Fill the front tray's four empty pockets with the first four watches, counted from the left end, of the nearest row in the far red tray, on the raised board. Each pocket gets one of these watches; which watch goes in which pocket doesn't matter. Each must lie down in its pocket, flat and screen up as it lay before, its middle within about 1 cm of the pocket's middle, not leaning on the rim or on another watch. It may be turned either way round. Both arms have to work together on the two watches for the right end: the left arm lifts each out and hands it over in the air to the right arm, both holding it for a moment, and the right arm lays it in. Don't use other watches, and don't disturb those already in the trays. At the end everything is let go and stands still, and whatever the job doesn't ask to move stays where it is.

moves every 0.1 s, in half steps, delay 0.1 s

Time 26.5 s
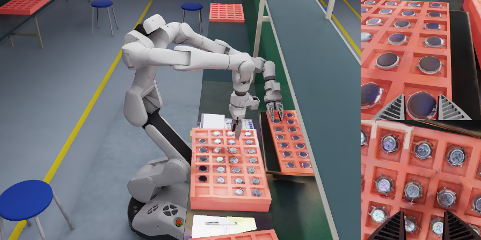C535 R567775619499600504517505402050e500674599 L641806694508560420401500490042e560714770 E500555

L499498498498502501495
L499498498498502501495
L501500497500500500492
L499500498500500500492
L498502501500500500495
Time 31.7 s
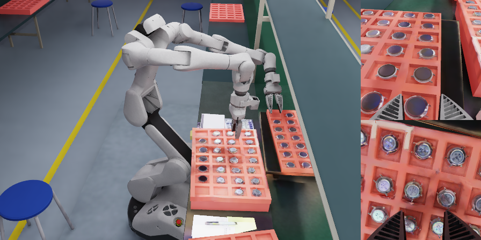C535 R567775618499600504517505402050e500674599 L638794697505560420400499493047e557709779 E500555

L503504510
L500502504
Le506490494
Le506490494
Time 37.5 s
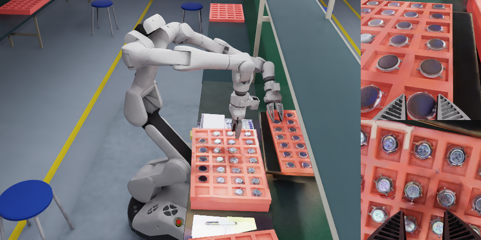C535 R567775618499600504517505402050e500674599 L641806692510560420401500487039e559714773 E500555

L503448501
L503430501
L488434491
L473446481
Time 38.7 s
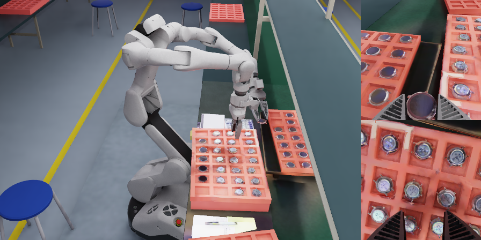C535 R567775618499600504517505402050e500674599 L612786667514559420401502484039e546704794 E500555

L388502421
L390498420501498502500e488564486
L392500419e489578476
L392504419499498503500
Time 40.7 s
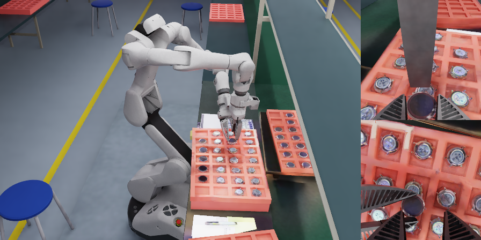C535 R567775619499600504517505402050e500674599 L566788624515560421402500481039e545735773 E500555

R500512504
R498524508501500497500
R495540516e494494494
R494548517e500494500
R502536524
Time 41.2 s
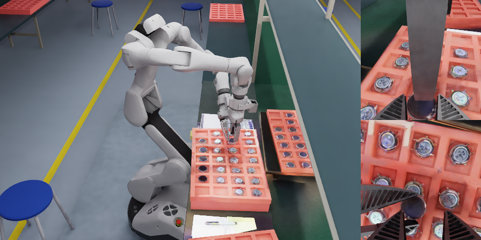C535 R566780619499600504517504402050e499674598 L566788624515560421402500481039e545735773 E500555

R500532525
R498532517
R495530515
R496524509e505490509
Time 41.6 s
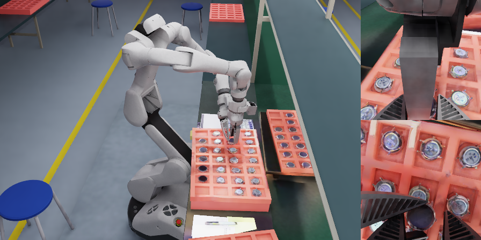C535 R566787623501600504517504402050e500675599 L566788624515560421402500481039e545735773 E500555

R496522505e506486510
R506504506
R503500505
hold
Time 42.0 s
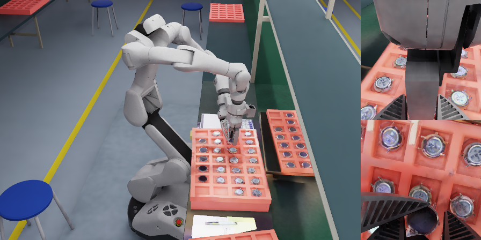C535 R566790624500600504517504402050e501674600 L566788624515560421402500481039e545735773 E500555

hold
R501500502500500500495
R501500502500500500495
R501500502500500500492
R501500502500500500492
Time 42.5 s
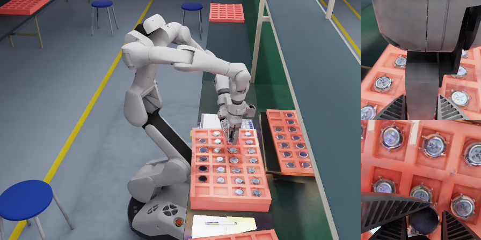C535 R566790624500600505518504402044e501674600 L566788624515560421402500481039e545735773 E500555

R501500502500500500492
R502500499500500500492
R500500500500500500495
R500500500500500500495
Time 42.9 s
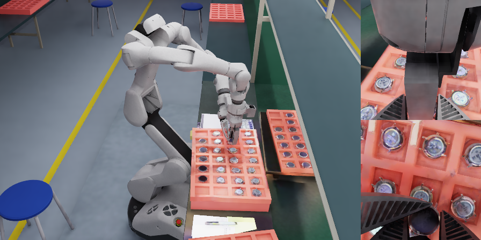C535 R566790624500600505518505402041e501674600 L566788624515560421402500481039e545735773 E500555

R500500500500500500506
hold
hold
hold
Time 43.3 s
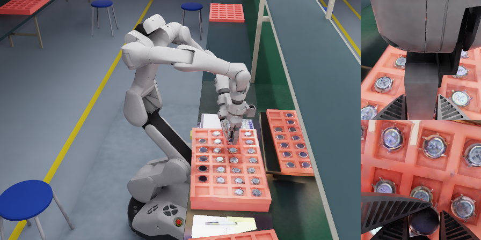C535 R566790624500600505518505402041e501674600 L566788624515560421402500481039e545735773 E500555

L499500498500500500517
L500500500500500500517
L500500500500500500510
hold
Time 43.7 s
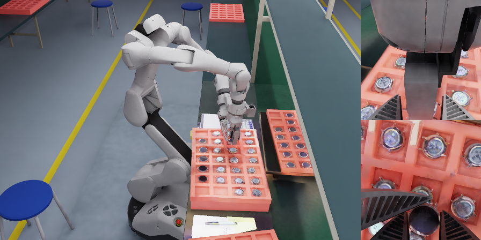C535 R566790624500600505518505402041e501674600 L566788624515560421402500481054e545735773 E500555

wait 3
L497490511
L495480524
R503500485 L493468552
R504500470 L490458572
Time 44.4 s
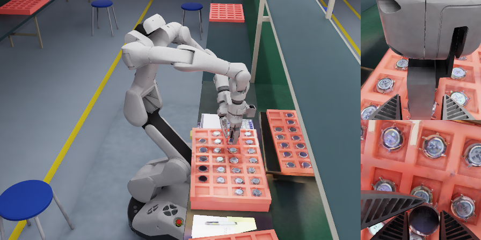C535 R566790624500600505518505402041e501674600 L566784627515559421402500481054e545733777 E500555

R504502447e498496497 L502474572503500501495
R506502437e498498497 L513490564504500500495
R503498429497502499500 L536500555503492501492
R490498434497506499500 L555508552503484501493
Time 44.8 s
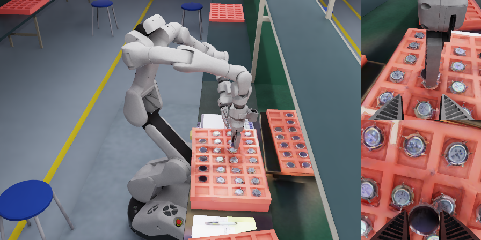C535 R567790615500600505518505402041e500674599 L567778639516560421402500481049e542726787 E500555

R472500410498508501500 L579522559504480502500
R465500389497510499500 L600526563504480502500
R460502378497512499500 L606528566505480504500
R458500377497514499500 L608526570504480502500
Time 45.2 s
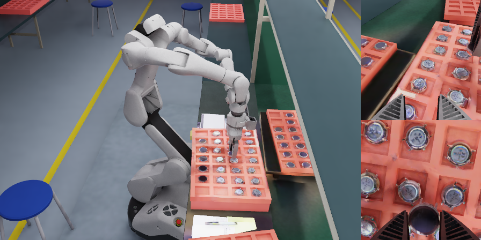C535 R562791599500600504513504401041e495674593 L582780650524562425405500469043e539722793 E500555

R457500375497514499500 L608522570504478502500e488498511
R460498373496514498500 L608524570504478502500e491506505
R462498381496512498500 L606528569504480502500
R464500387496512500500 L608528570504480502500
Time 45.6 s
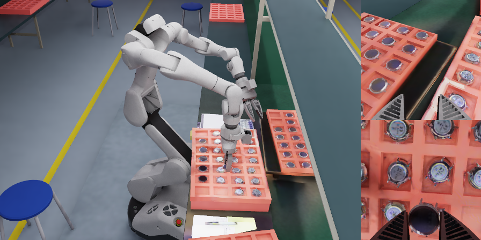C535 R552791571501600502503502400041e485674585 L607785665535564432411500454043e537720795 E500555

R471500408497510499500 L604516561503480501500
R476504429497508499500 L595510554502482499500
R480516449 L569508537502486499500
R484526461 L550506522500488500500
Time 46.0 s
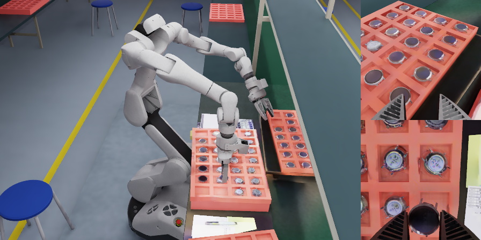C535 R547791555502600500496500400041e482676582 L625789677543566439418500443043e539719794 E500555

R488530479 L544518509500492500500
R491530489 L547534506
R494520494 L540522493
R495510496 L530512488
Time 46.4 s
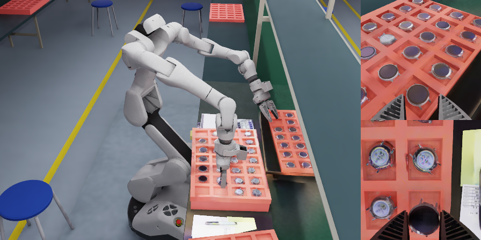C535 R546796551502600500496500400041e481679582 L633795680545567441420500440043e541721792 E500555

R497504495 L515502489
R498502497 L509496495
R498502497 L506496499
R496502498 L504496500
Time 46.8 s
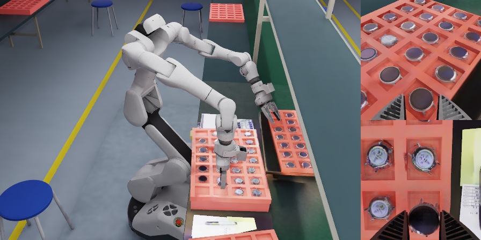C535 R546796551501600500496500400041e482679582 L635797678545567441420500439043e543722790 E500555

R496502498 L504496500
L504498500
L504498500
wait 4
R498512501501502502500 L503510494500502500500
R498522501 L506520487500504500500
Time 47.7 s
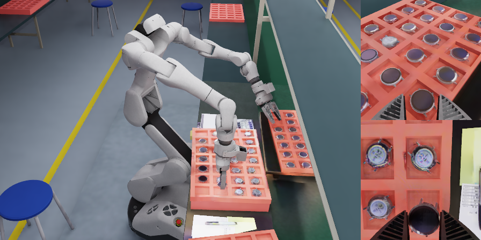C535 R545797551501600500496500400041e482680582 L636797678545567441420500440043e543722789 E500555

R497526502 L511526482500504500500
R499526503498502501500 L517526481500504500500
R502522503 L515520482
R506518510 L514516485
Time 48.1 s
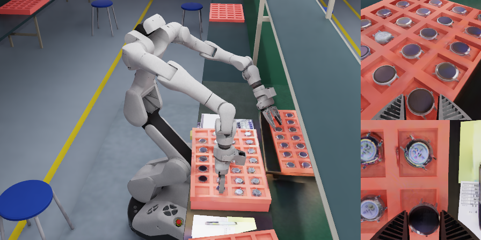C535 R544802549500600498495498400041e482683582 L638803675543567440419500442043e545723786 E500555

R509514511 L508514486
R510512510 L506512490
R510506510 L503504494
R509502511
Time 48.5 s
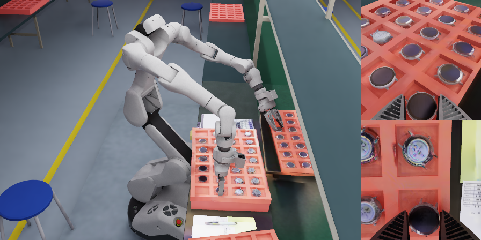C535 R544805549499600498495498400041e483685583 L639805673543567439419500442043e546725783 E500555

R511498512
R511498512
R510498510
R509498511
R507498508
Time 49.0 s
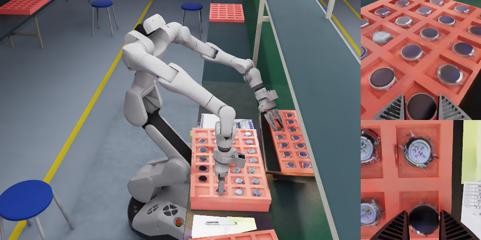C535 R544805550499600498495498400041e483686583 L640805673543567439419500442043e547725783 E500555

R505498504
hold
hold
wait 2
R500500500500500500514 L500500500500500500495
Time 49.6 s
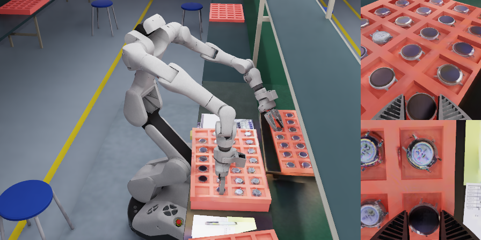C535 R545805551500600499494499400041e483686583 L639805673543567439419500442043e547725783 E500555

L500500500500500500495
L500500500500500500492
R500500500500500500492 L500500500500500500495
R500500500500500500492 L500500500500500500495
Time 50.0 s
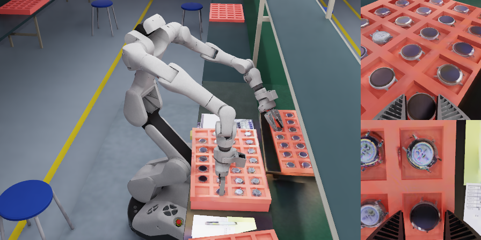C535 R545805551500600499494499400051e483686583 L639805673543567439419500442039e547725783 E500555

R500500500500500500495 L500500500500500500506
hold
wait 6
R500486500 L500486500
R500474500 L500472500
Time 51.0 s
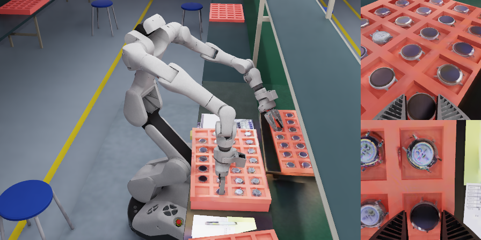C535 R545805551500600499495499400044e483685583 L639805673543567439419500442039e547724783 E500555

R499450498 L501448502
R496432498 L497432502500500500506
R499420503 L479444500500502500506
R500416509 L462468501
